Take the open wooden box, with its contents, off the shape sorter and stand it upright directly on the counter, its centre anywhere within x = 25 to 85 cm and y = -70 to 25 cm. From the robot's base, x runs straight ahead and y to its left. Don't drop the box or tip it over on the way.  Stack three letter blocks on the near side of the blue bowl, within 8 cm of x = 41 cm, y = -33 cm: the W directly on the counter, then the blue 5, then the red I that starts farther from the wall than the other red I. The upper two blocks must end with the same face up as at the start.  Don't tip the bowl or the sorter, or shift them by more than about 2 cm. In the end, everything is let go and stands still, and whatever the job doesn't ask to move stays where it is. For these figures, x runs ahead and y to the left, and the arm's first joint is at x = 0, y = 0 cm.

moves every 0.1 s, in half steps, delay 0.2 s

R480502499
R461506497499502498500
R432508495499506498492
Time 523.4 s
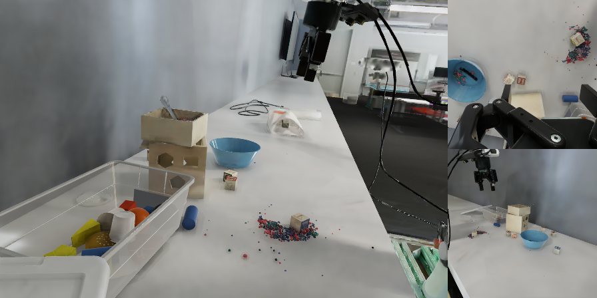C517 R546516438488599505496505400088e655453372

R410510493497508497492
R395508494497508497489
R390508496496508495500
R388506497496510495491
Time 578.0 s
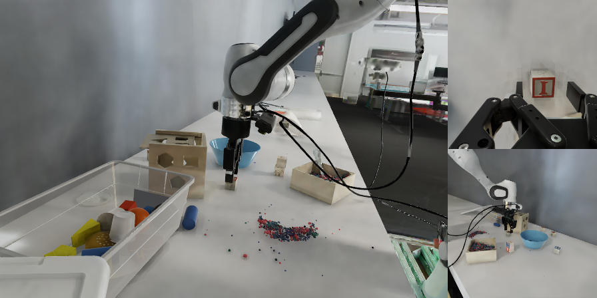C517 R510587450500600499476500403060e592458391

R499512503501496502460
R501506502501498502460
R501506502501498502460
R501506502501498502461
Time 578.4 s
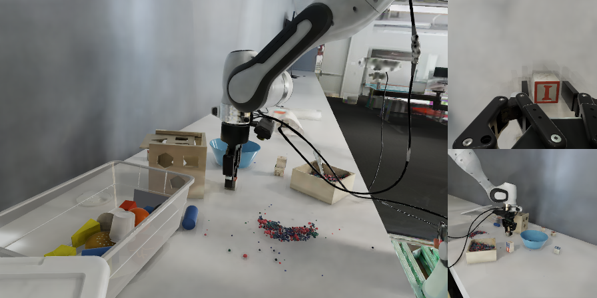C517 R510590450501600500476500403044e589459391

R503506501500498500470
R503506501500498500471
R503506501500498500471
R503506501
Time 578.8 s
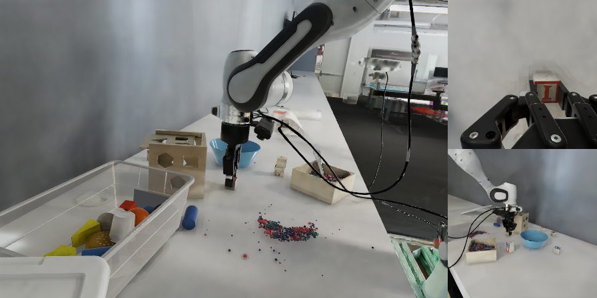C517 R510590450500600500477500403030e589459391

R503506501
R504506500
R504506499
R504490499
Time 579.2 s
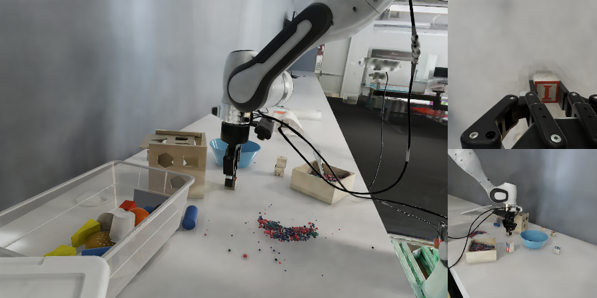C517 R510590450500600500478500403030e590459391

R504476499
R504454499
R504432499
R504422499
R508418499
R511436500
R514454503502502495490
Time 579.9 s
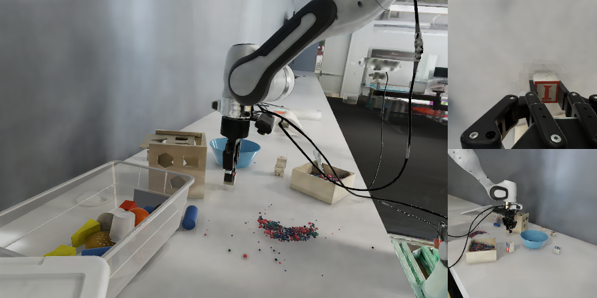C517 R509585450498600499478499402030e592458391

R514470503502504493490
R514480503502504493490
R514484503502504493490
R512482504502504493490
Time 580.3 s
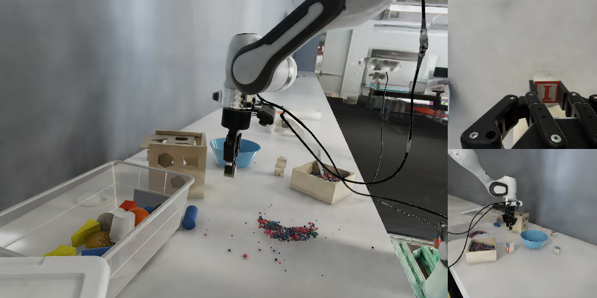C517 R508580450497600499479498402030e595456390

R510482503502504495490
R505484502
R500488500
R499496496
